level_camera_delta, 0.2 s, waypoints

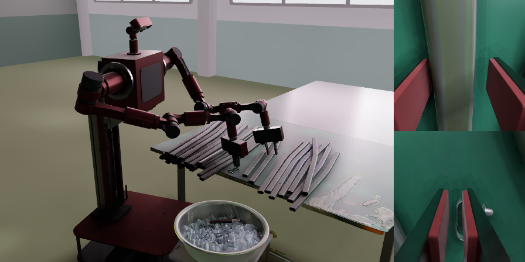R 210 844 1801, 17 98 5, 57 -5 -82, 9. L 430 848 1964, 25 96 -12, 86 -27 -42, 39. Camera 868, 0 34 94, 100 0 0

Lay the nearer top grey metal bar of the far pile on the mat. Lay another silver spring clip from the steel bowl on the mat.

R499474499500500500502 L497474502501500501501
